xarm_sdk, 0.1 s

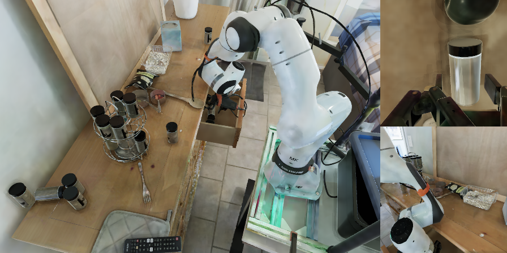R 396 -367 74, 26 2 -96, 94 20 26, 58. Camera 169 579 1074, 24 -60 -77, -93 -37 0
arm.set_servo_cartesian([395.9, -367.4, 74.5, 164.8, 2.1, 101.4])
arm.set_gripper_position(562)

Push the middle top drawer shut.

arm.set_servo_cartesian([376.1, -366.8, 122.5, 163.5, 1.7, 101.7])
arm.set_gripper_position(560)
